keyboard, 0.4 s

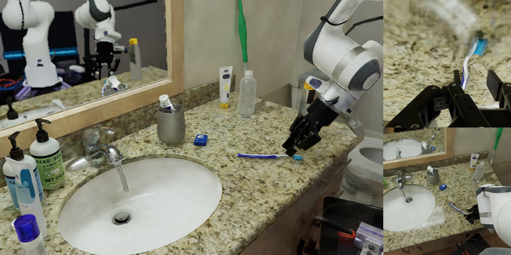R 277 491 841, -56 83 -1, -1 -2 -100, 39. Camera 527, 0 45 89, 100 0 0

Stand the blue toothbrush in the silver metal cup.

> a5 f7 x3
